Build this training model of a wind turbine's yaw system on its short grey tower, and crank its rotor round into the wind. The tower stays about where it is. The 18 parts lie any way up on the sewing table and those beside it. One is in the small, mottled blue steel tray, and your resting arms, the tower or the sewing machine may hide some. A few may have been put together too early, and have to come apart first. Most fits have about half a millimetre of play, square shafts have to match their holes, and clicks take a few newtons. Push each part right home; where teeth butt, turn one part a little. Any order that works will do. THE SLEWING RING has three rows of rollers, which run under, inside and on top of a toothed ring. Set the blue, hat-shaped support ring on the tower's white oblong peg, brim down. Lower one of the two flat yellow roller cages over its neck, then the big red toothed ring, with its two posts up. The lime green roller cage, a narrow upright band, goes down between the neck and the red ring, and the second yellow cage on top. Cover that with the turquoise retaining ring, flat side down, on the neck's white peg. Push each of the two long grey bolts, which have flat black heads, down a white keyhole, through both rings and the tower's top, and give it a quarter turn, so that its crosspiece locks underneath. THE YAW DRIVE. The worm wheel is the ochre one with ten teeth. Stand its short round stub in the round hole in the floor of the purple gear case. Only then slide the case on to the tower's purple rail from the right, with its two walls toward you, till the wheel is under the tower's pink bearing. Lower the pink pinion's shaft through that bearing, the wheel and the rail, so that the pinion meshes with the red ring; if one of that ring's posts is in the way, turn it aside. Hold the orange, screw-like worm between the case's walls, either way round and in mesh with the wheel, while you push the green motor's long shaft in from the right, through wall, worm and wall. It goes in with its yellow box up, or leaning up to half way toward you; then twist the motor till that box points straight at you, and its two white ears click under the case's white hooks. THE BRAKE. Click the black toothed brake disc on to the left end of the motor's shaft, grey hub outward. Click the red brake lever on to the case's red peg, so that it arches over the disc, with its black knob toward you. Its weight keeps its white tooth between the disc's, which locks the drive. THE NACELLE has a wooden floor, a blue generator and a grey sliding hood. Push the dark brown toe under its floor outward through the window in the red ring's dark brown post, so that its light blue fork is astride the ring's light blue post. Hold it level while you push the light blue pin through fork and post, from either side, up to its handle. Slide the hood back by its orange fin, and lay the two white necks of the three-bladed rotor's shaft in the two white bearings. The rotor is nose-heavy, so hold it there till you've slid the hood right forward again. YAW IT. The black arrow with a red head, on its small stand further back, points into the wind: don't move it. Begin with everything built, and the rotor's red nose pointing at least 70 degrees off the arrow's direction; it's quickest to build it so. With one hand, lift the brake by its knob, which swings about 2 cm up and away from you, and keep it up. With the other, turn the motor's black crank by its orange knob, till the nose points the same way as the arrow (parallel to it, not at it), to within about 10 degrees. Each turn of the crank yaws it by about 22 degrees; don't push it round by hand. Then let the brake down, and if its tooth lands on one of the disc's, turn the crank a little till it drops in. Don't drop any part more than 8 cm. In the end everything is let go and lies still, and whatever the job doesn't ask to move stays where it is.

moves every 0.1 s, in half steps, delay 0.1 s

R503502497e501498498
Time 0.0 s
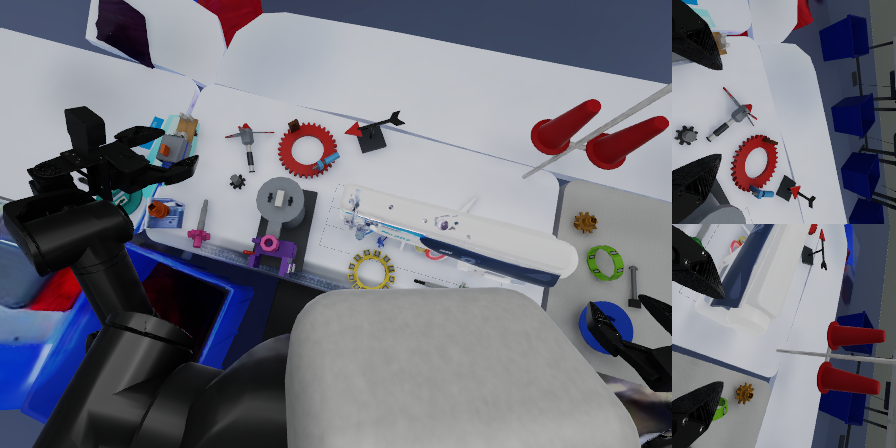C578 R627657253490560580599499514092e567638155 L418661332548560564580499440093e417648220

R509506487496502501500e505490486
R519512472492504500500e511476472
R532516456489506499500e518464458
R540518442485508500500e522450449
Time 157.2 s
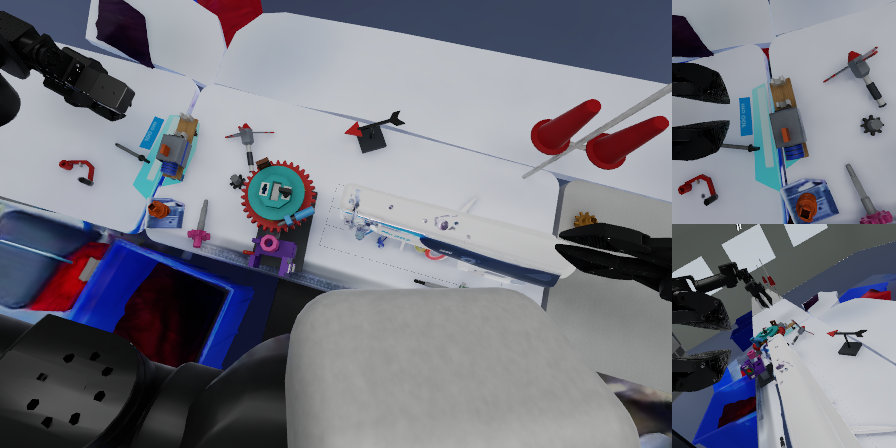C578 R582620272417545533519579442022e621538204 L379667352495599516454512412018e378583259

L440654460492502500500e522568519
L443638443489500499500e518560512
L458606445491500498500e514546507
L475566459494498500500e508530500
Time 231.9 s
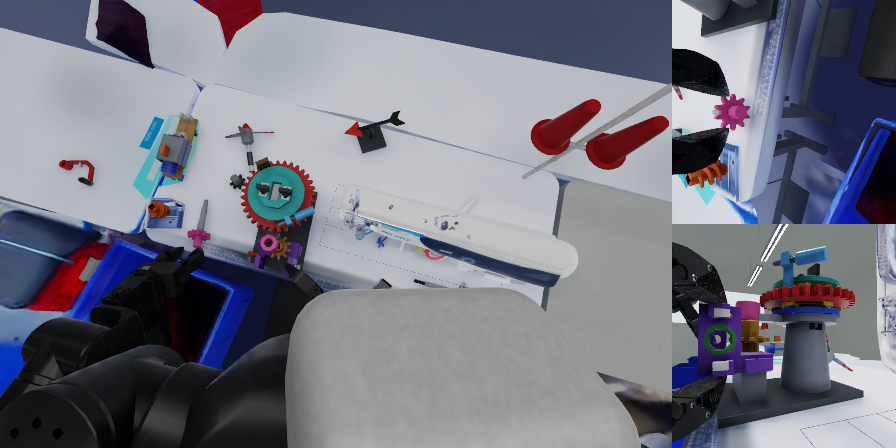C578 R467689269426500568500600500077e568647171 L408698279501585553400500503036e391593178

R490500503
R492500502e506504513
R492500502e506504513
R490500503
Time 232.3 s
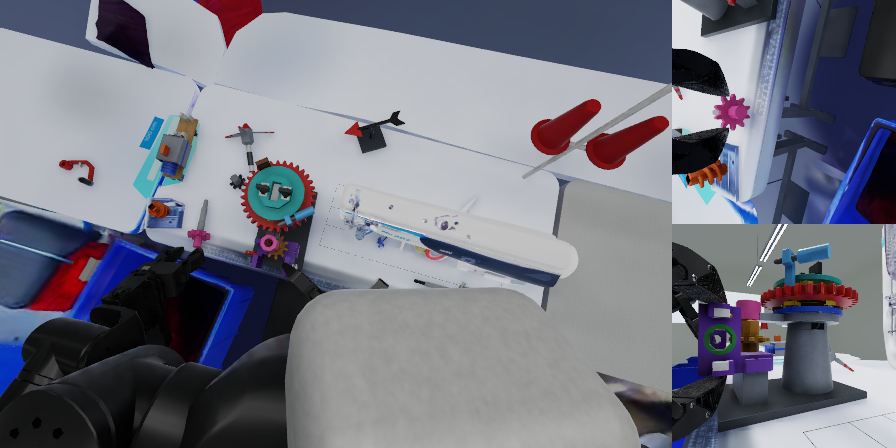C578 R465689269426500568500600500077e567648172 L408698279501585553400500503036e391593178

R490500503
R490500503
R492500502
R492500502
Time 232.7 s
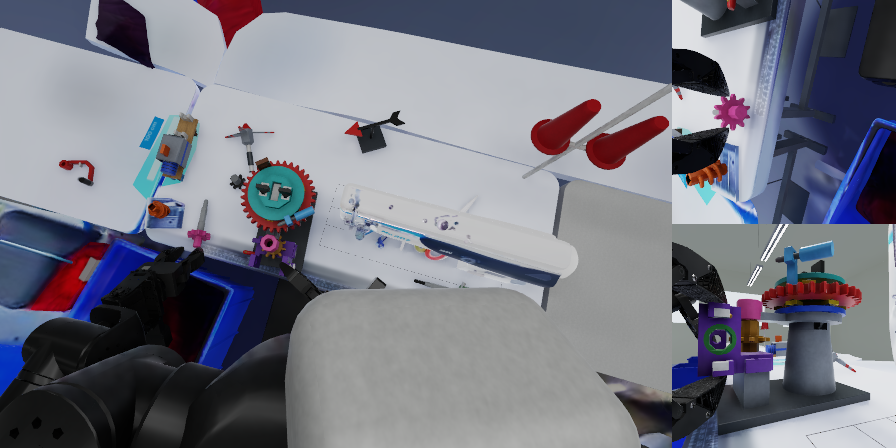C578 R464689270426500568500600500077e567648173 L408698279501585553400500503036e391593178

R494500502
R494500502
R494500502
R494500502
R494500502
R494500502
R494500502
R494500502
R494500502
R494500502
R494500502
R494500502
R494500502
R494500502498500501514
R494500502498500501512
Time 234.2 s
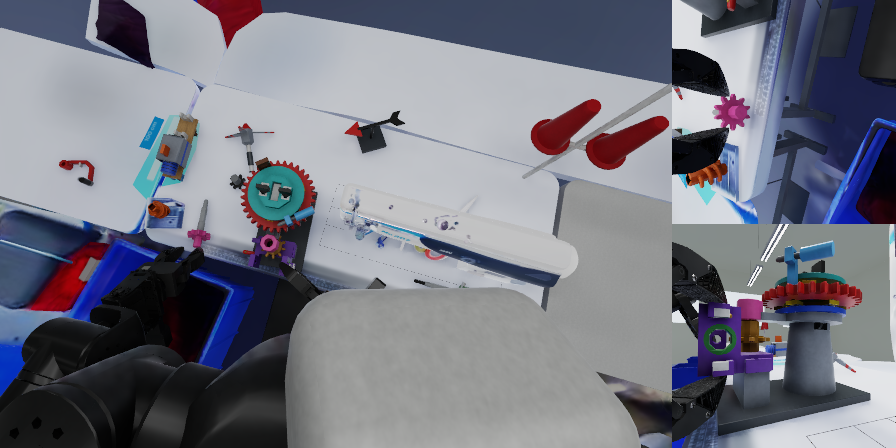C578 R464689270426500568500600500077e567648173 L408698279501585553400500503036e391593178

R496498501500500500510
hold
hold
hold
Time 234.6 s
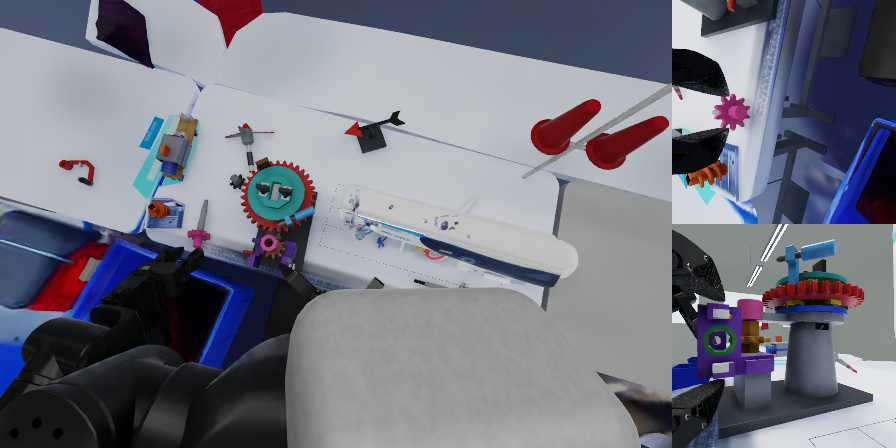C578 R463689270426500568500600500088e566648173 L408698279501585553400500503036e391594178

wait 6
L501514510
L501528518
L501530520
L502522514
L501518512
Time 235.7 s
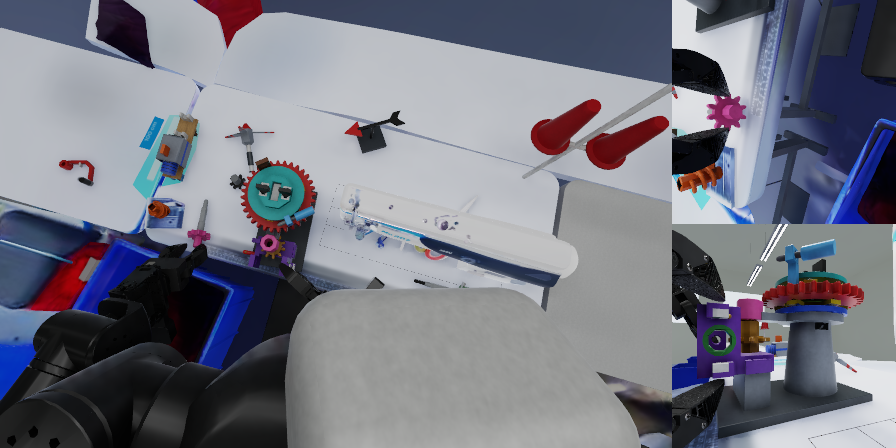C578 R463689270426500568500600500088e566648173 L408702282501585553400500503036e390598181

L501516510
L501514510
L500512508
L500508506
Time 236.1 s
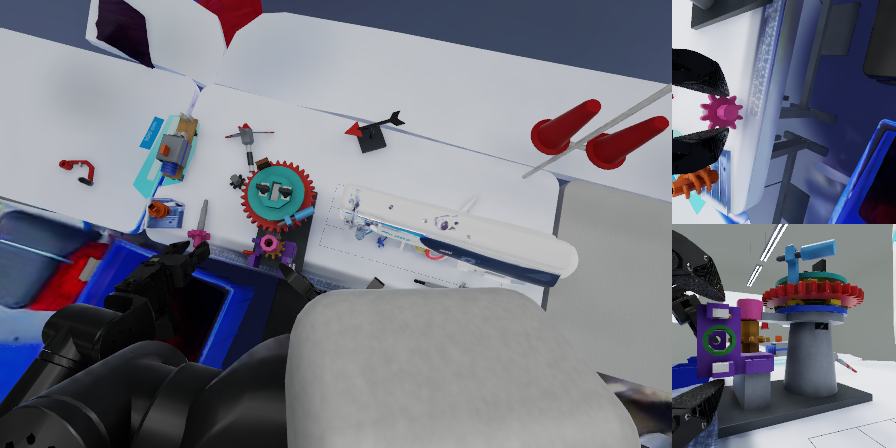C578 R463689270426500568500600500088e566648173 L408705284501585553400500503036e389601183

L499508504
L499508504
L501510504
L501506504
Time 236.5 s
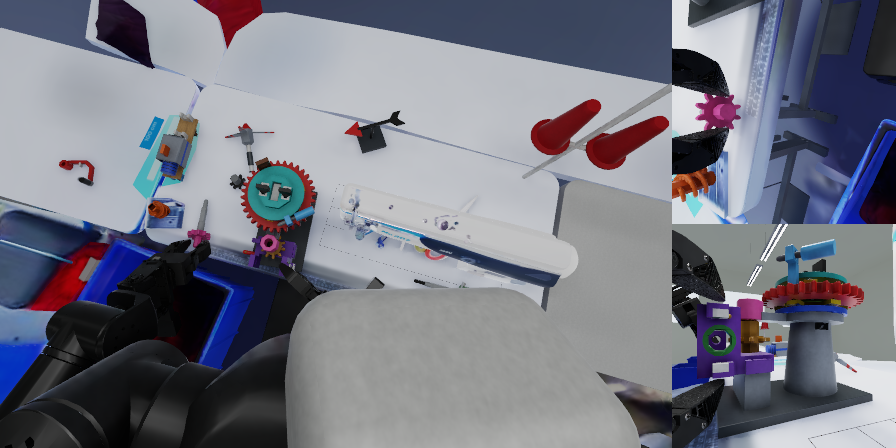C578 R463689270426500568500600500088e566648173 L408707285501585553400500503036e389602184

L501504504502500499470
L499500502502500499470
L499502498500500500477
L499500498498500501490
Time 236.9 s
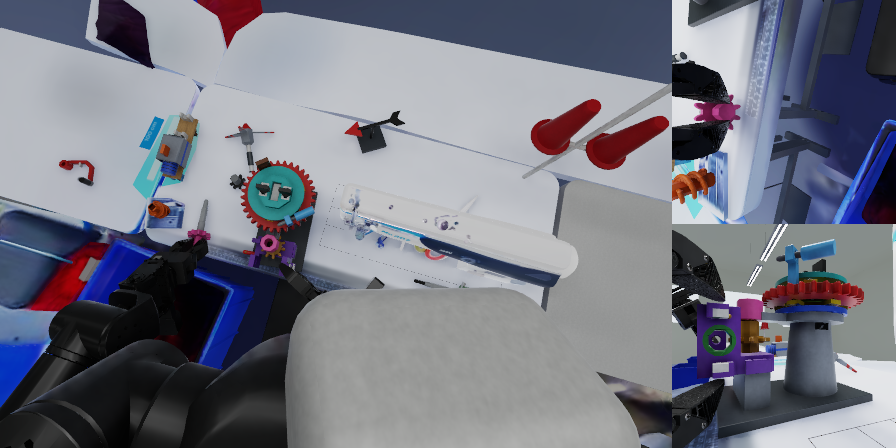C578 R463689270426500568500600500088e566648173 L408707286502584554400500503018e389603184

L499500498498500501489
L500500500500500500489
hold
hold
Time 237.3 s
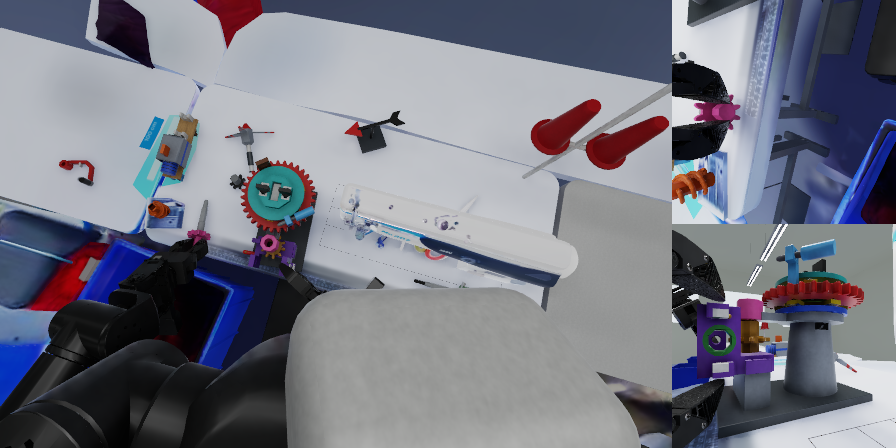C578 R463689270426500568500600500088e566648173 L408707285501584554400500503018e389603184

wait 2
L498498499499498498490e498498501
L493494498497494497490e495494503
L484486496493490496490e489486507
L479476497490488492490e486480510
L479466499489486490490e482474511
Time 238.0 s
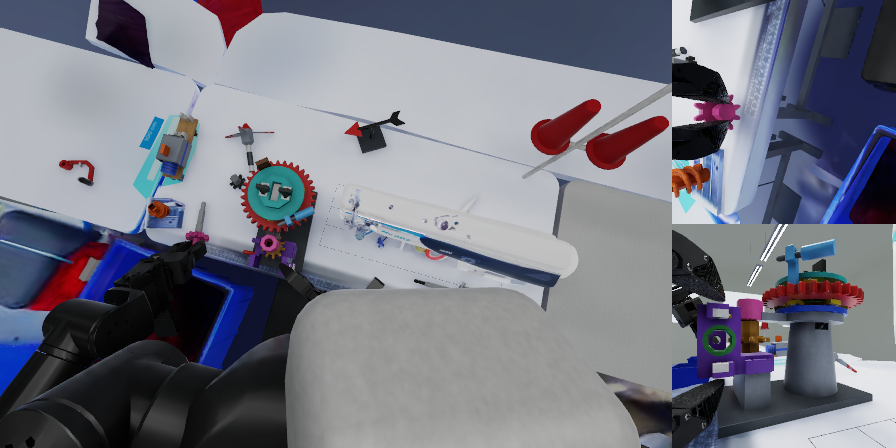C578 R463689270426500568500600500088e566648173 L407706284502587550400504497018e388601185

L484458500489484490490e481470513
L494452500486486487490e481468515
L504448499486490487490e481468515
L507444504491492488490e483470515
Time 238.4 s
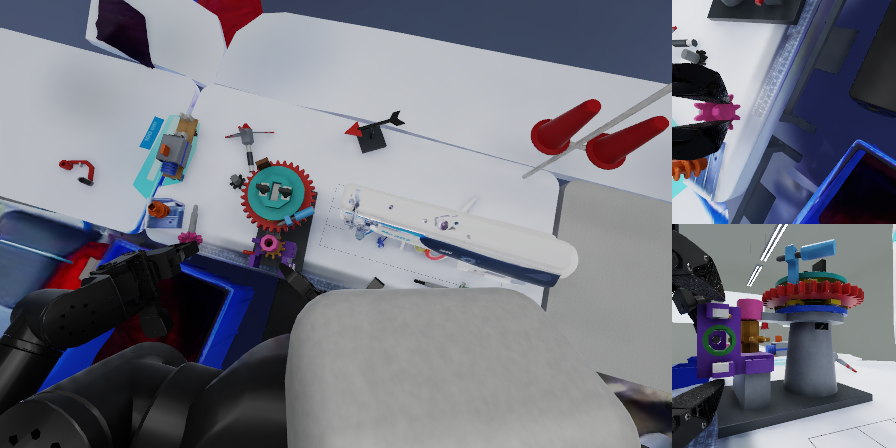C578 R463689270426500568500600500088e566648173 L407699282506591541402514485018e384596187

L517446502490494486490e485472514
L517452502491496488490e487476514
L514460505494498493490e489482513
L507476504e494488508
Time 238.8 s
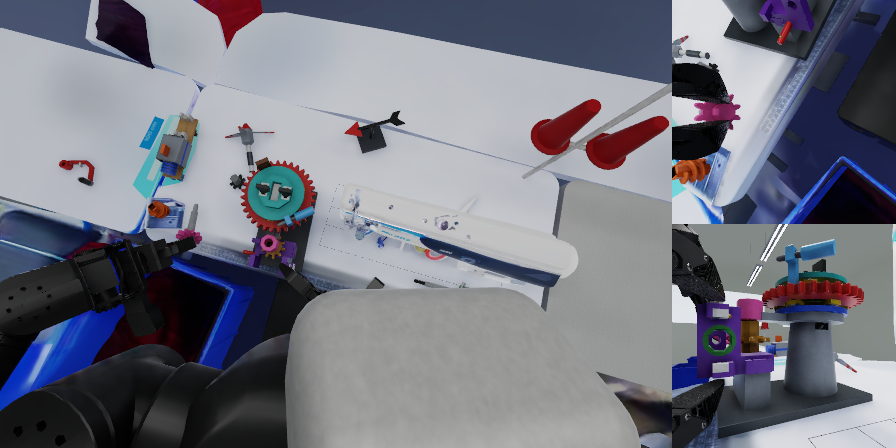C578 R463689270426500568500600500088e566648173 L411689282514593534405522479018e382591190

L503490503e497494503
L501496502
hold
hold
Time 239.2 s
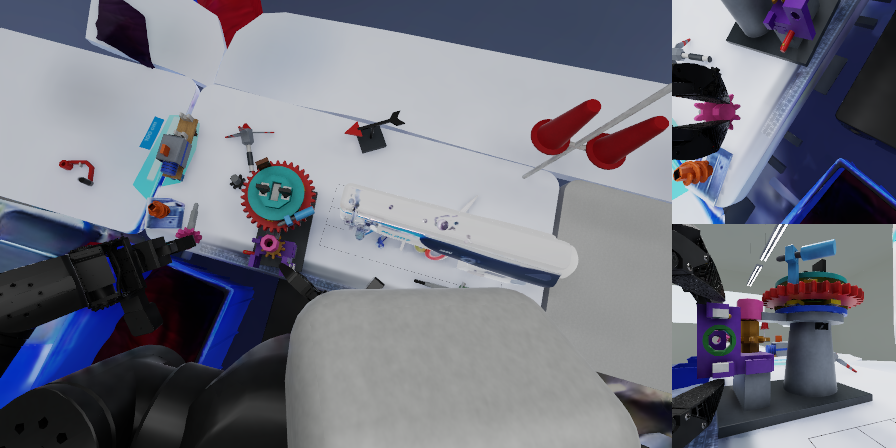C578 R463689270426500568500600500088e566648173 L411687282514593534405522479018e381589191

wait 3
L501498498499500498490e498496501
L504496491497500495490e498490501
L506492484494498493490e499482498
L504488476492494492490e499474496
L508484467489492490490e500464494
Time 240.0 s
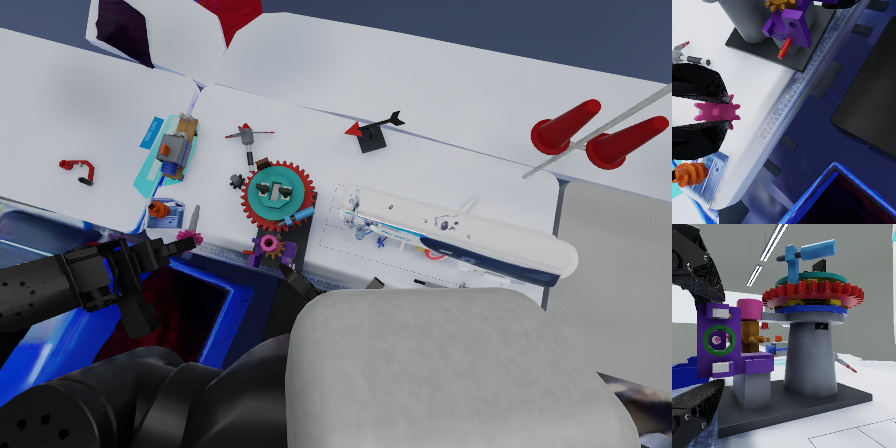C578 R463689270426500568500600500088e566648173 L413686280518593531406526477018e381586191

L513478461488490487490e500454494
L516472459486490485490e501446496
L515466457483488484490e500438500
L520460457481486482490e501432504
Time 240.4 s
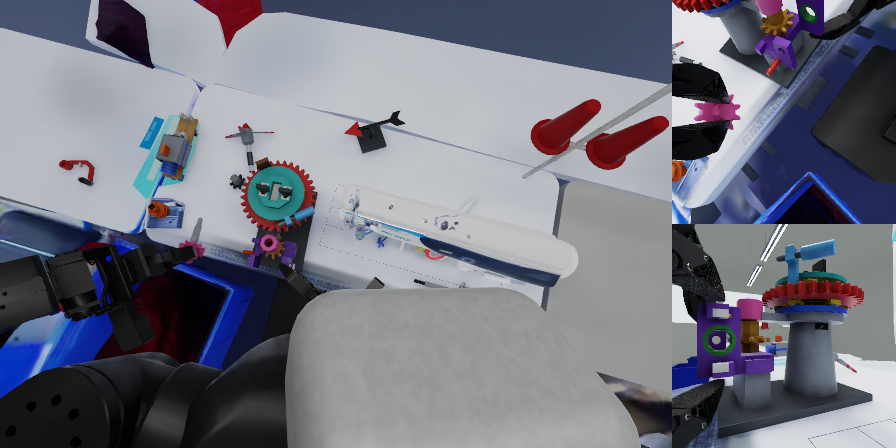C578 R463689270426500568500600500088e566648173 L417680272526594524411533467018e381577190

L522454457481484482490e504428507
L525448462481484482490e507422511
L526444466478482481490e507420519
L530442473478482481490e510418528
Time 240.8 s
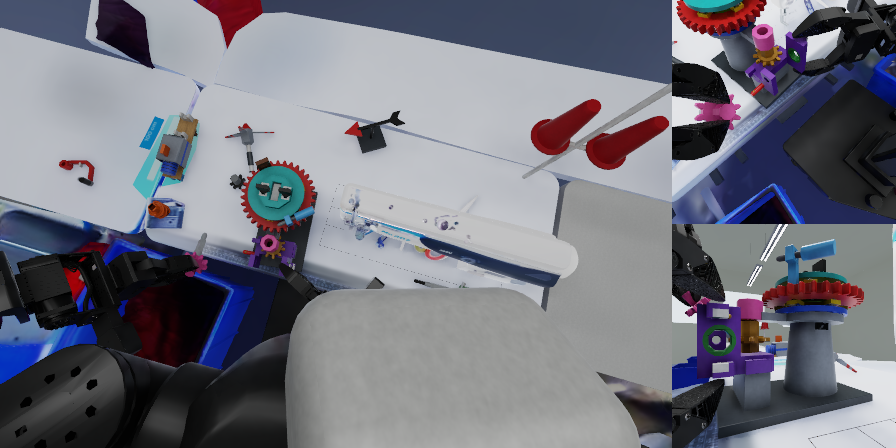C578 R463689270426500568500600500088e566648173 L423670264538591515422540452018e382563192

L532442481476480481490e511416534
L536440486476478481490e515418541
L538442494477478483490e519420547
L540444502475478484490e521422555
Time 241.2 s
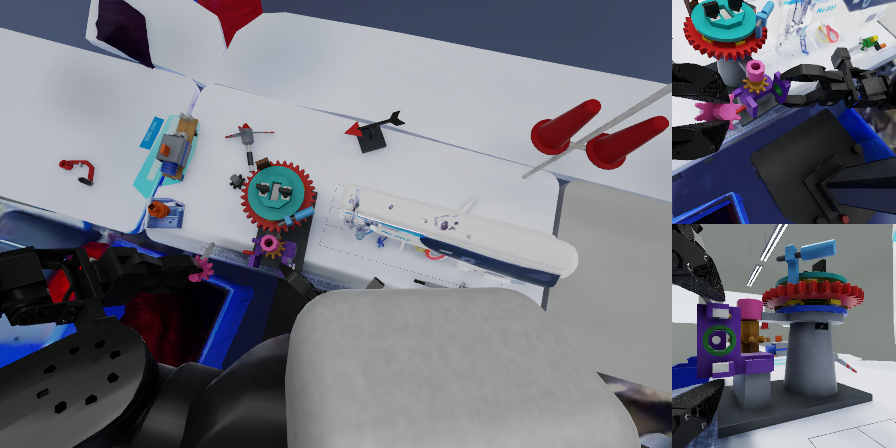C578 R463689270426500568500600500088e566648173 L432657261550586507438542434018e384547199

L544448509475476484490e521428563
L543454513476476486490e524432566
L544462517476476488490e527440571
L543468522476476488490e526448576
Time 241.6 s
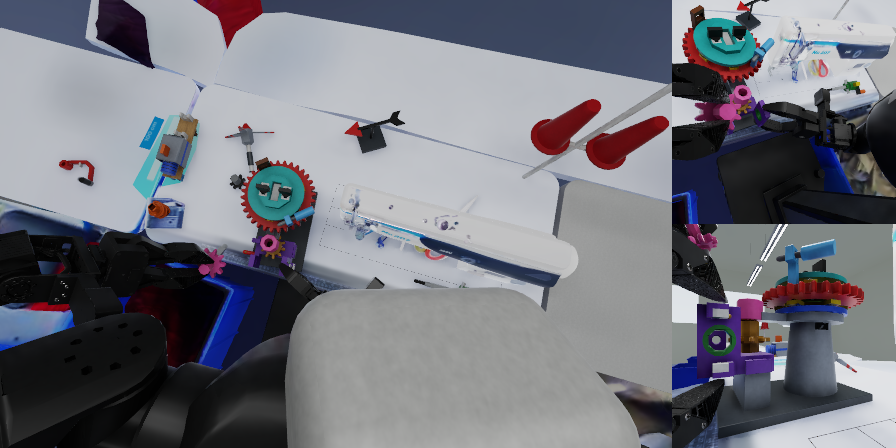C578 R463689270426500568500600500088e566648173 L441646264560580503457536417018e388533211

L544474524474478488490e527456578
L542482524475478490490e527464578
L540490525477478492490e528470575
L537496523478478494490e527476571
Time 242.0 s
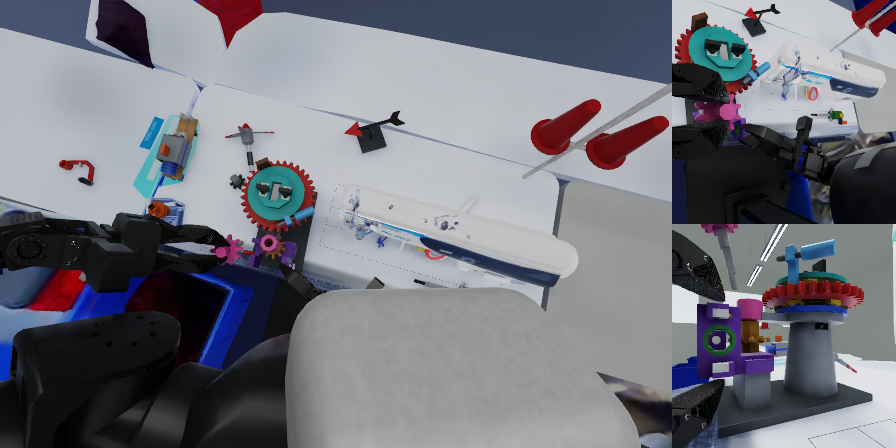C578 R463689270426500568500600500088e566648173 L451641270567574502476523406018e393525226

L533502522478480495490e526482568
L532506520480482495490e523488564
L527510518482482496490e522494558
L524512514483484498490e520496551
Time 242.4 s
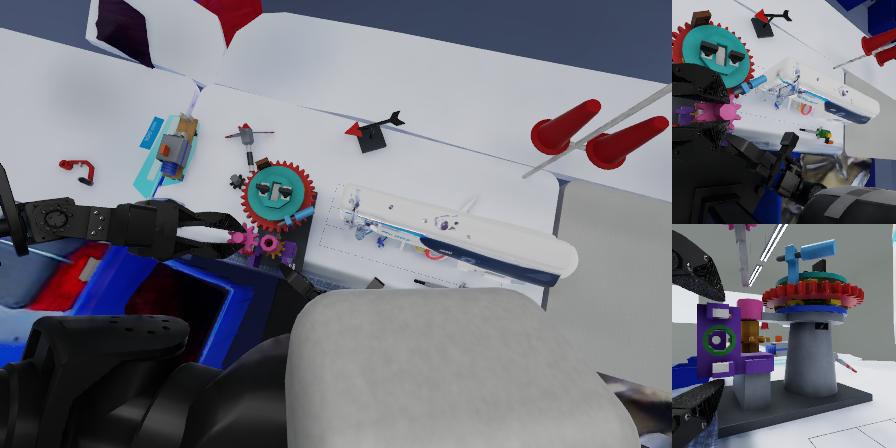C578 R463689270426500568500600500088e566648173 L458641276570571502492510401018e398522239

L520510511485488498490e518498543
L517510508489492499490e514500536
L510508506494494500490e511500524
L505504503496496501490e507500513
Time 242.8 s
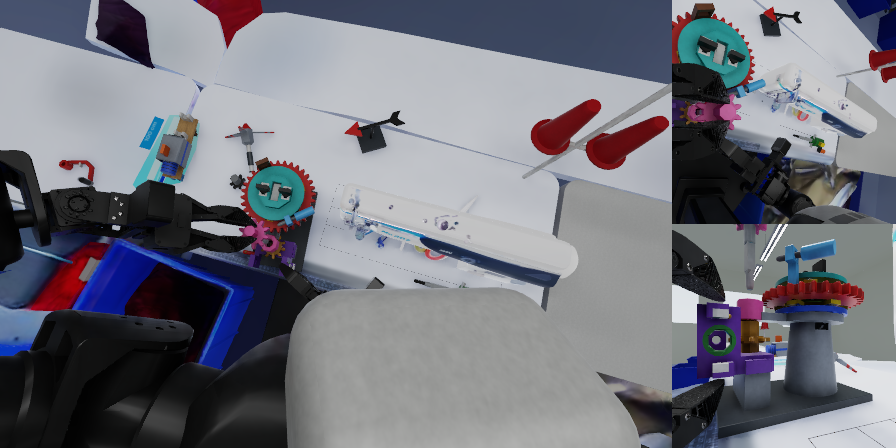C578 R463689270426500568500600500088e566648173 L461643278571571501501501400018e401521247

Le503500505
hold
hold
hold
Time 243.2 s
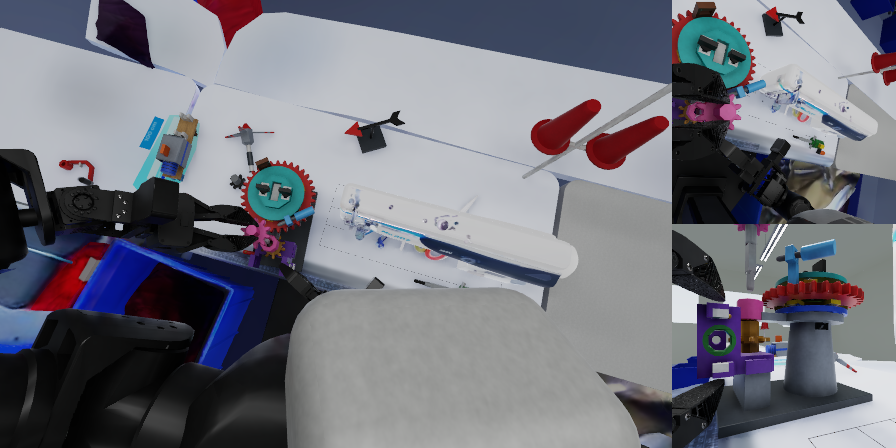C578 R463689270426500568500600500088e566648173 L462643279571571502503500400018e401522249

hold
L500514500
L500528500
L500536500
L500534500
L501522502
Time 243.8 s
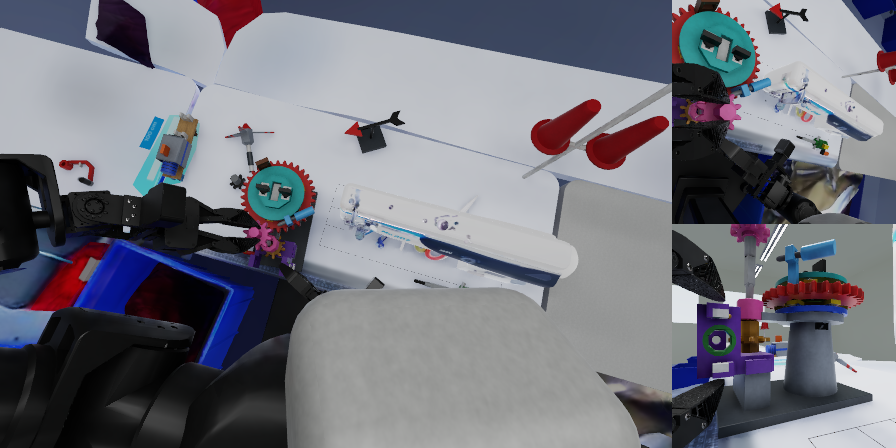C578 R463689270426500568500600500088e566648173 L462648278570571501503499400018e399525251

L501518502
L499518502
L500512500
L501508502
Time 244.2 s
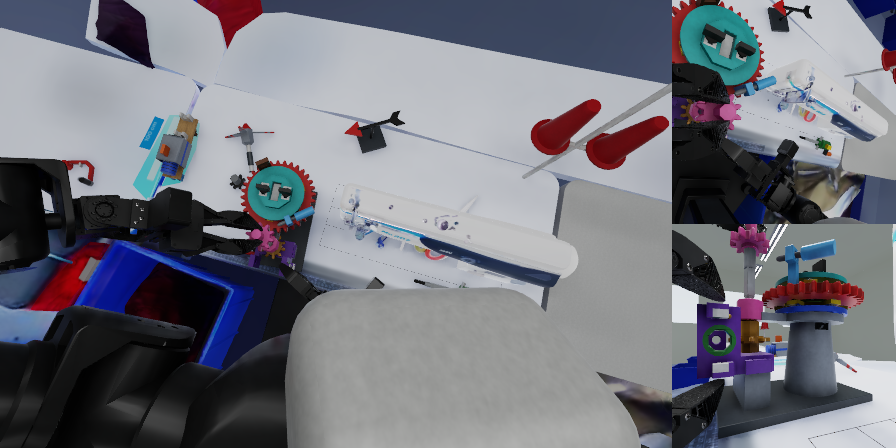C578 R463689270426500568500600500088e566648173 L462652278571571501503499400018e396529253

L501510502
L499510502
L499508502
L498508501
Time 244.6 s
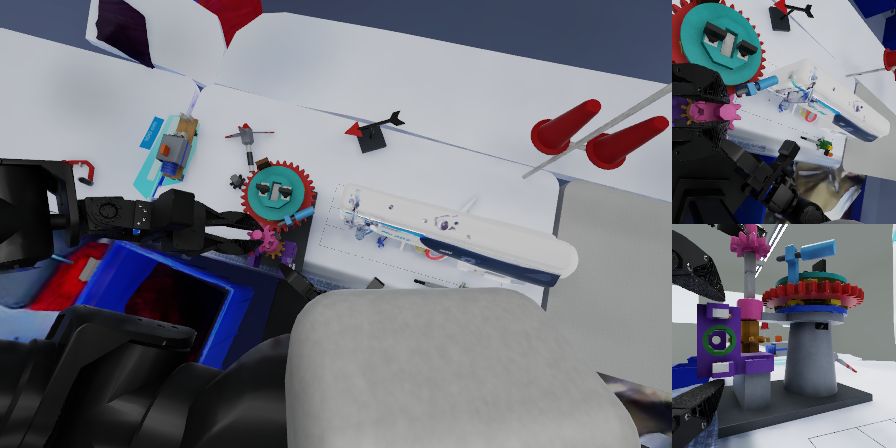C578 R463689270426500568500600500088e566648173 L462654278571571501503499400018e395530254

L500508500
L500508500
L500508500
L500508500
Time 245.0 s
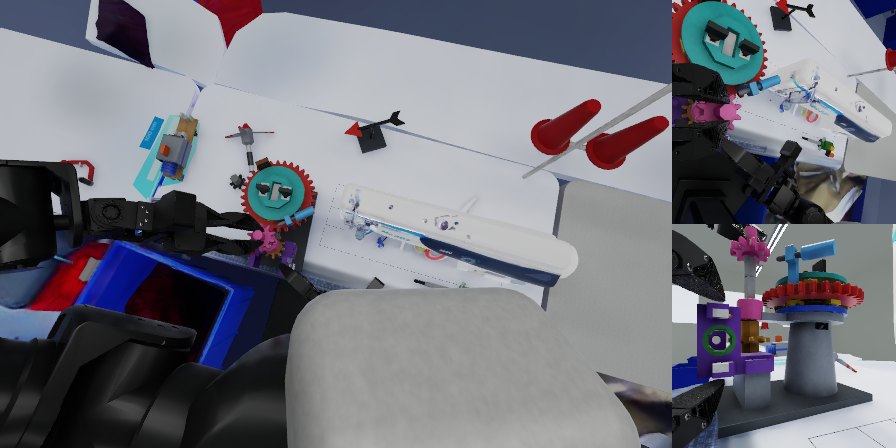C578 R463689270426500568500600500088e566648173 L462655278570571501503499400018e394532255

L500506500
L501504502
hold
hold
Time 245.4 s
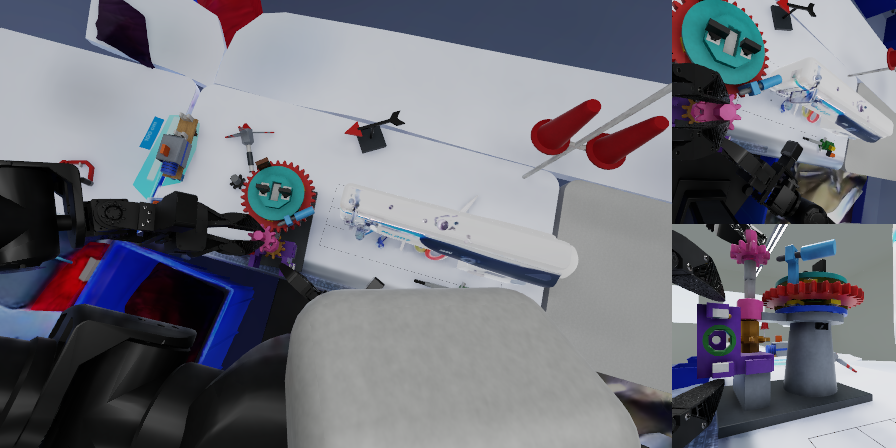C578 R463689270426500568500600500088e566648173 L462656278571571501503499400018e393533255

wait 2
L500510500
L500518500
L500518500
L500514500499500498490
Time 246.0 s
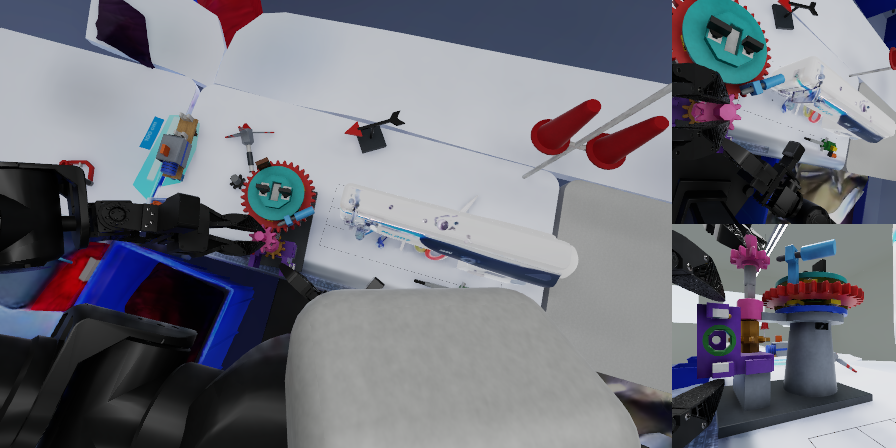C578 R463689270426500568500600500088e566648173 L462658278571571501503499400018e392535256

L500512500
L500510500
L500510500
L500508500
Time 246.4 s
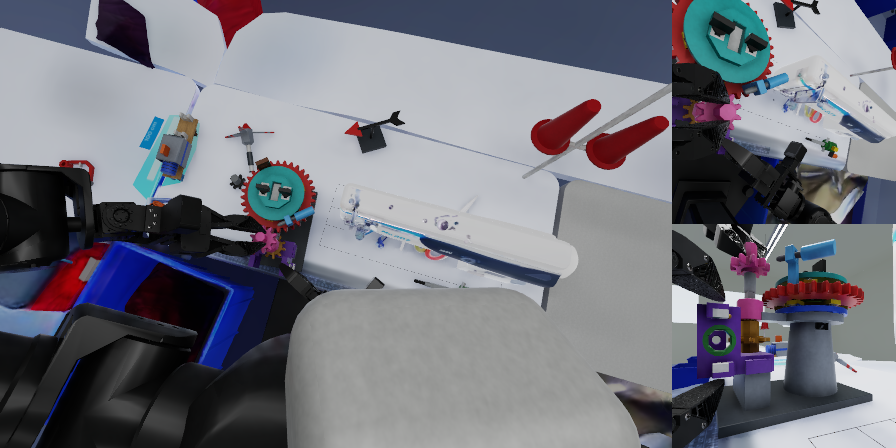C578 R463689270426500568500600500088e566648173 L462661279571570501503499400018e390537257

L500506500
L502506499
L502506499
hold
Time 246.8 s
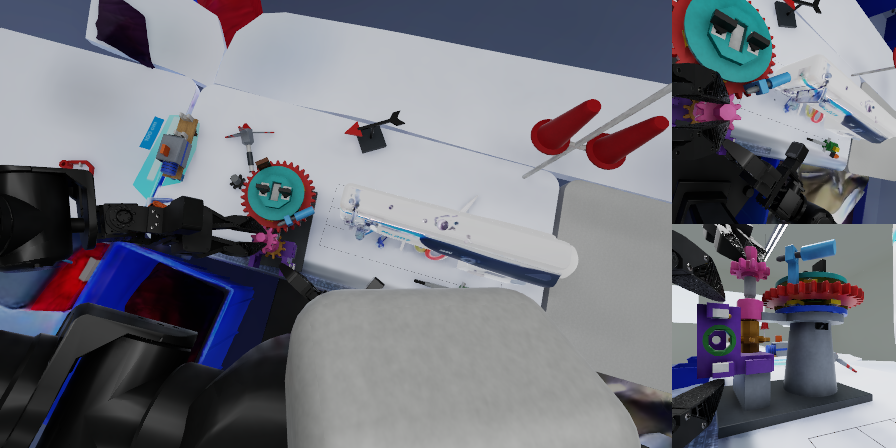C578 R463689270426500568500600500088e566648173 L462662279571570501503499400018e390539258

hold
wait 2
L500504500
L500508500
L500510500
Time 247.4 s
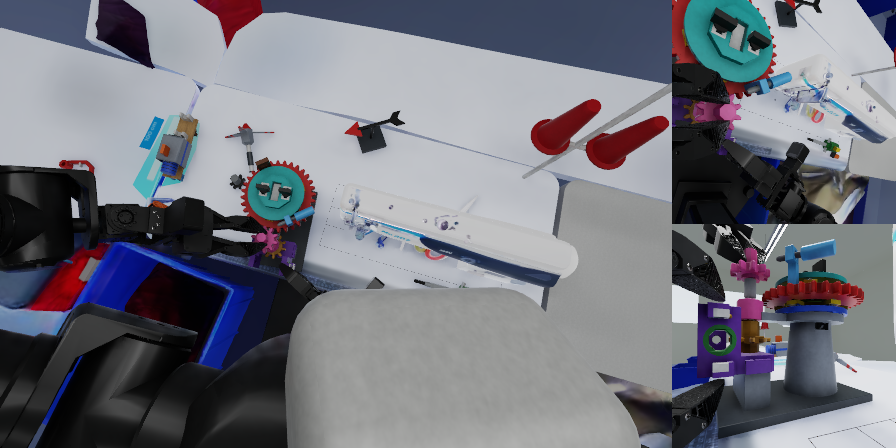C578 R463689270426500568500600500088e566648173 L462663279571570501503499400018e389540258

L500510500
L500508500
L500508500
L500506500
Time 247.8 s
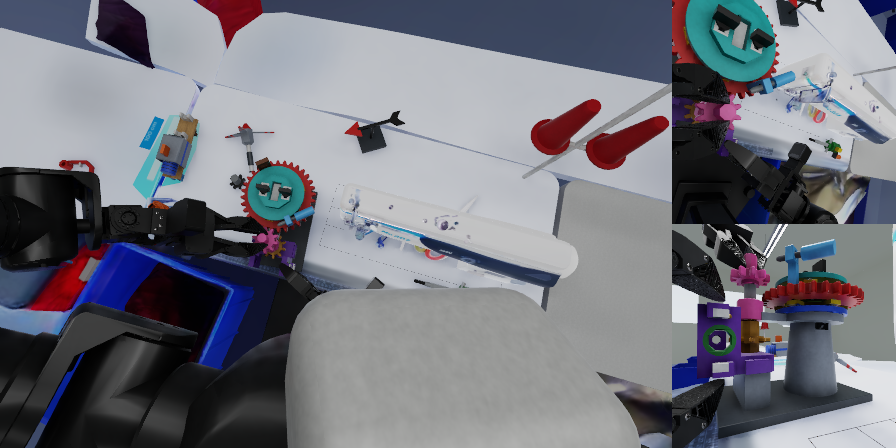C578 R463689270426500568500600500088e566648173 L462665279571570501503499400018e388542258

hold
hold
hold
L500508500
L500516500
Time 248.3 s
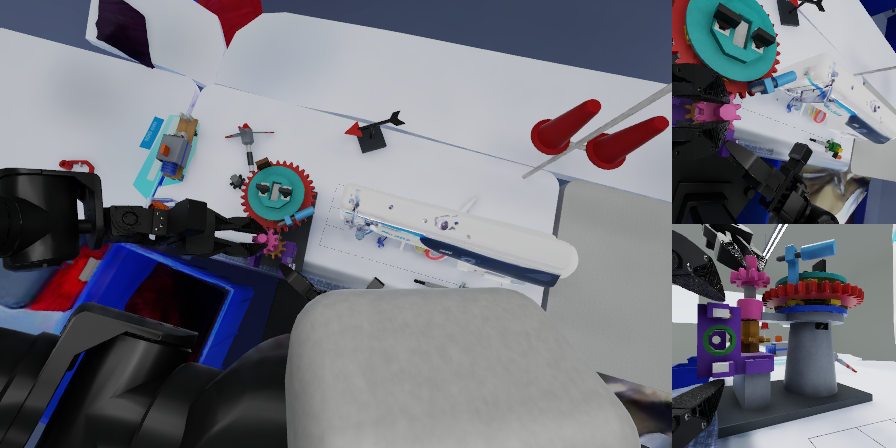C578 R463689270426500568500600500088e566648173 L462665279571570501503499400018e388543259

L500516500
L500512500
L500510500
L500510500
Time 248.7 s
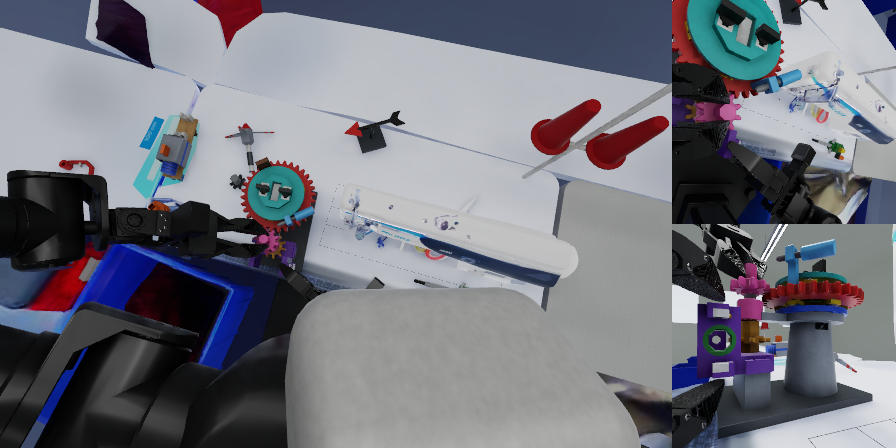C578 R463689270426500568500600500088e566648173 L462668279571570501503499400018e386545259

L500510500
L500508500
L500506500
L500506500
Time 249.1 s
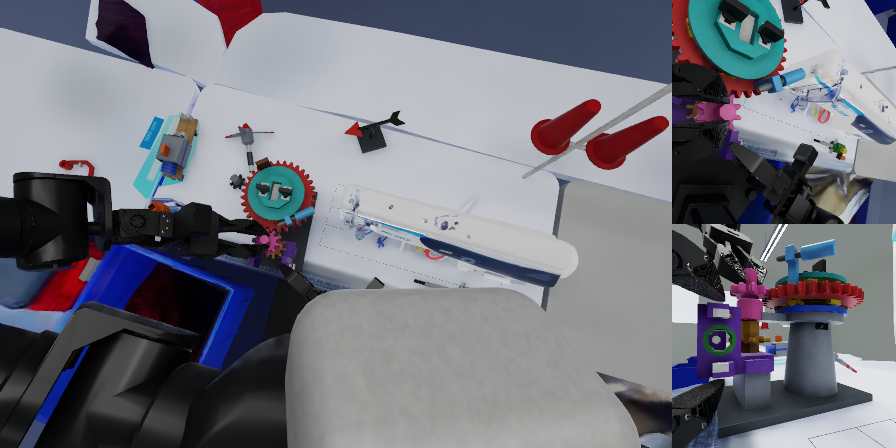C578 R463689270426500568500600500088e566648173 L462670279571570501503499400018e386547259

L500504500
hold
hold
hold
L499502498498500501514
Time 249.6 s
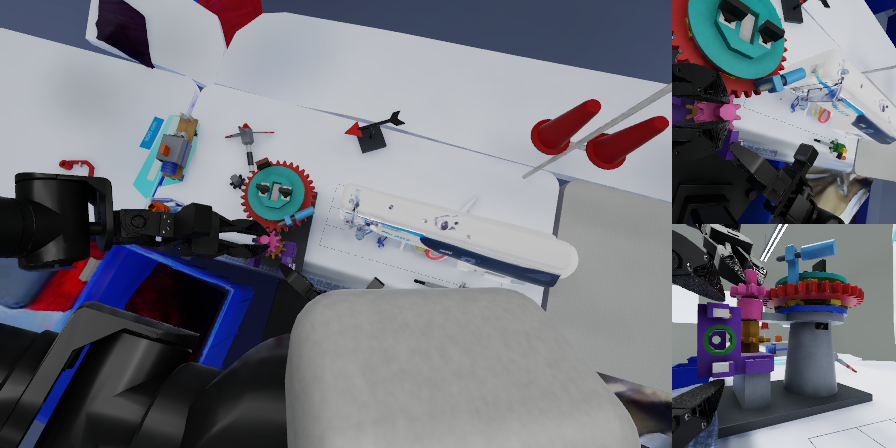C578 R463689270426500568500600500088e566648173 L462670279571570501502499400018e385548259

L499502498498500501512
L500502500500500500510
hold
hold
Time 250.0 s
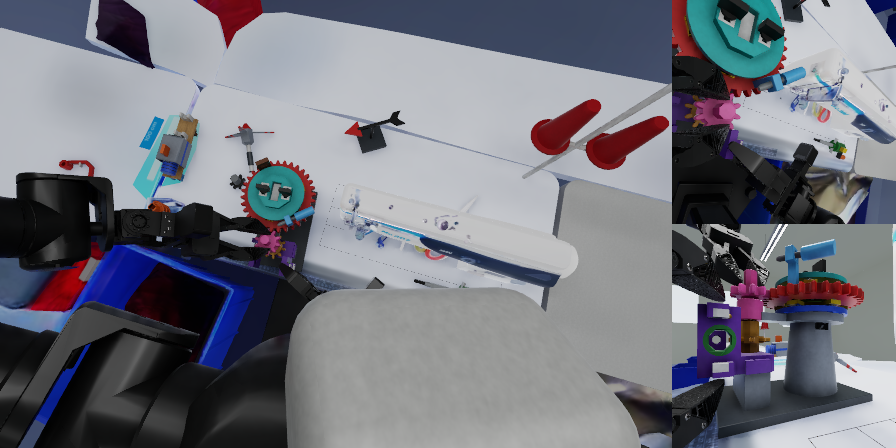C578 R463689270426500568500600500088e567648173 L462670278571570501502499400028e385548259

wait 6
R514502490e510496491
R553506467498504501500e537482469
R598508434498506499500e572460444
R627502408497506497500e597438429
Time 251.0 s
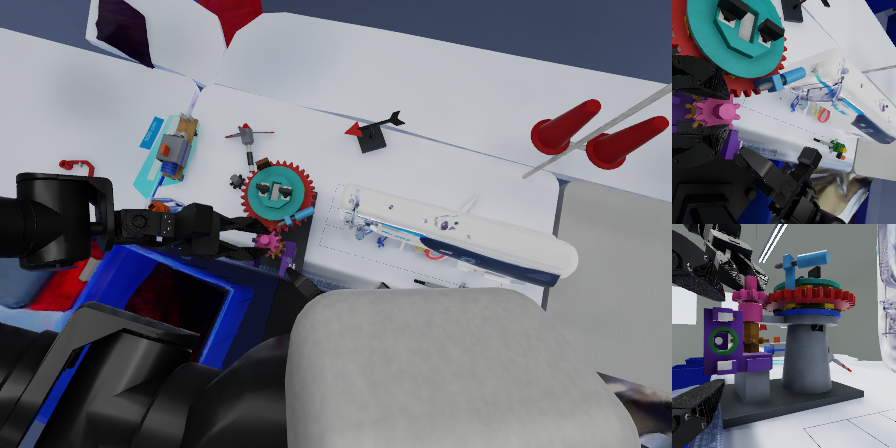C578 R470689266428499569500600500088e572645169 L462670278571570501502499400029e385548259

R632482397e610418429
R624460397500500500500e611408444
R601448407501496502500e601408461
R572448427e579422479
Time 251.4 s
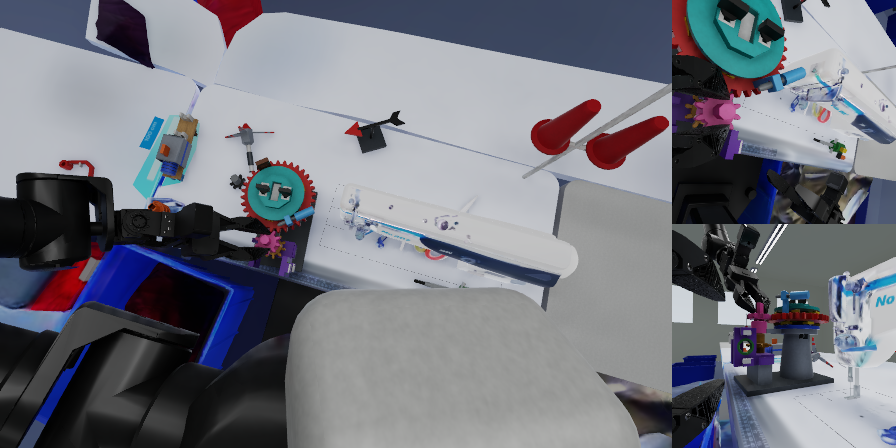C578 R495684247429500570500600500088e591631158 L462670278571570501502499400029e385548259

R540462456501496502500e549448491
R514482482e520478497
R503496497
hold
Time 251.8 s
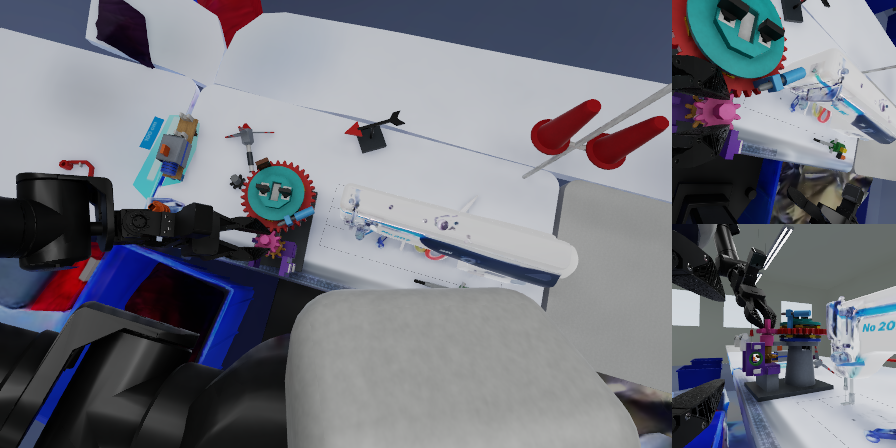C578 R503678239427499569499600501088e601621155 L462670278571570501502499400029e385548259

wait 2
R509504504503502497500e499498496
R536518511509510487500e496496493
R573536518519518476500e492494486
R603544512526522466500e489490480
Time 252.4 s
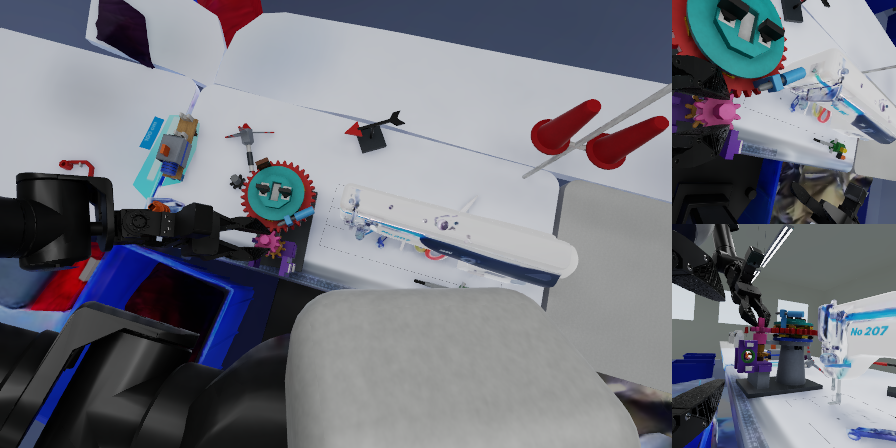C578 R508680241431499572505600506088e600621154 L462670278571570501502499400029e385548259

R623542503534522456500e488486476
R628530485539520450500e485484473
R625518465542516447500e484482471
R610506446541508446500e484480471
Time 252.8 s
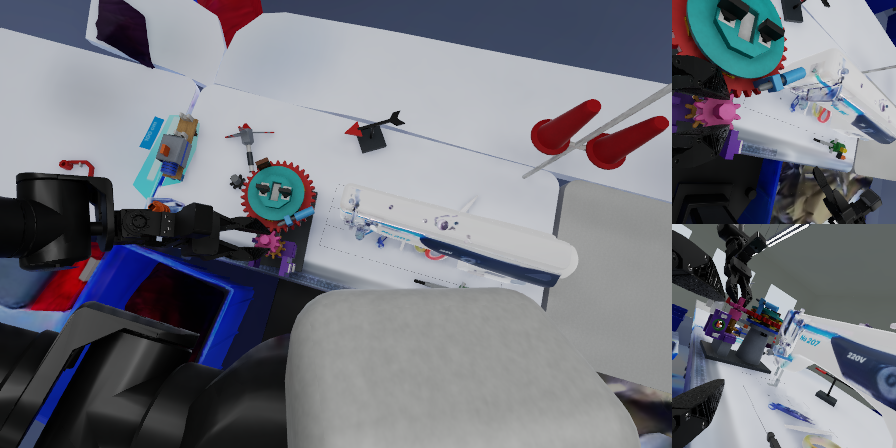C578 R532685241442498581538588530088e598618149 L462670278571570501502499400029e385548259

R589496431538500447500e485478473
R567492424533494452500e487478474
R546492424525492460500e488480478
R529494437517492471500e490484484
